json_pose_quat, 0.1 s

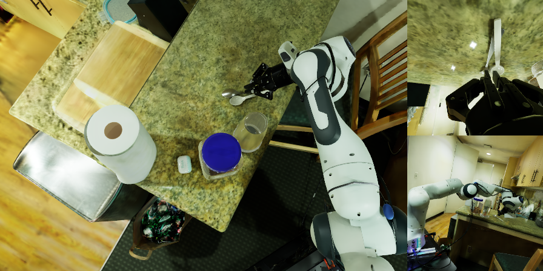R 811 -144 42, 30 64 -70, -90 44 1, 14. Camera 520 203 997, 22 -13 -97, -49 -87 0
{"arm": {"position": [0.811, -0.144, 0.042], "rotation": [0.324, -0.486, 0.784, 0.210], "gripper": 0.014}}

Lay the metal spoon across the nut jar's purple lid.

{"arm": {"position": [0.817, -0.140, 0.033], "rotation": [0.332, -0.481, 0.785, 0.206]}}
